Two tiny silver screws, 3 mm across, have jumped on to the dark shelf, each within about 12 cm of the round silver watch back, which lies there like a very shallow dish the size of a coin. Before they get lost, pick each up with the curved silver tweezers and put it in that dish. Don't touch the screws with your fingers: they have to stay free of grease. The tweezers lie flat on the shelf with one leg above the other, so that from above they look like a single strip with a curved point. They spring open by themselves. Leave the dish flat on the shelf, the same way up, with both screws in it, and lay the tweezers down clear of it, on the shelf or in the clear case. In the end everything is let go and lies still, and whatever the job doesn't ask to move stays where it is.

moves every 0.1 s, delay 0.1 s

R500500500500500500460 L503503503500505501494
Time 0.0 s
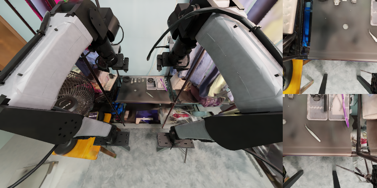C549 R535562345500588548600501497094 L466562346498588547600502501094

R500500500500500500460 L506506505499510502494
R500500500500500500461 L515515513498525505490
R500500500500500500481 L524521519498538507493
R500500500500500500490 L532527525498549509490
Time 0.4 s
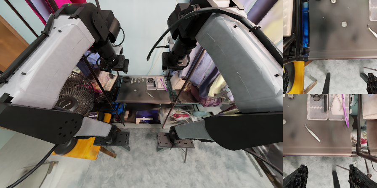C549 R535562345500588548600501497042 L468565347501589545599505489084

L536529527498555510494
L538528528499558509490
L539528526500559509493
L540529524500560509490
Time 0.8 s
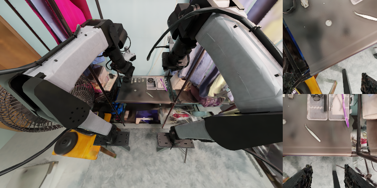C549 R535562345500588548600501497037 L477575354512593535582511443072

L541528522500561508493
L543527520499562508490
L543524521500562507494
L543523518500562506491
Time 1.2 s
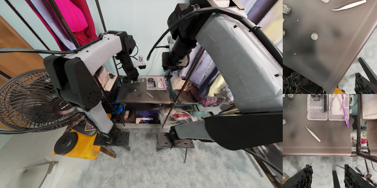C549 R535562345500588548600501497037 L487588361519596520538512408059

L542526513499561507493
L541529507497561508490
L540532503495561509493
L538532497494558509490
